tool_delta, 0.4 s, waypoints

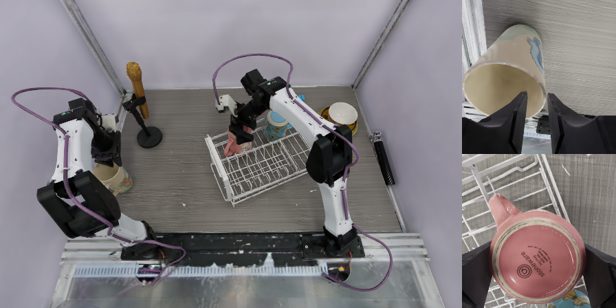R 9 708 496, -62 79 -2, -1 2 100, 86. L -415 701 371, -7 98 19, 99 5 13, 24. Camera 856, -2 87 49, 100 2 0

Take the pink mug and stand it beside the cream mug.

R519497458498502503474 L493557448478502486505
